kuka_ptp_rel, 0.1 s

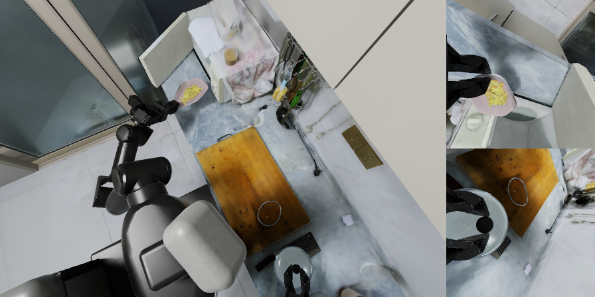R joints 34 -30 -28 -137 -6 41 58, 336 -290 135, 53 52 -66, 71 -70 2, 35. L joints 34 0 67 -124 132 20 57, 195 611 141, 62 36 -70, 60 34 72, 4. Camera 160 25 1118, 13 27 -95, 90 -45 0

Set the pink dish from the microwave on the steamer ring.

R: GRIP(24.2)
L: PTP_REL {A1 5.28, A2 0.04, A3 -3.65, A4 -4.24, A5 0.10, A6 -2.88, A7 -2.63}
L: GRIP(0.0)
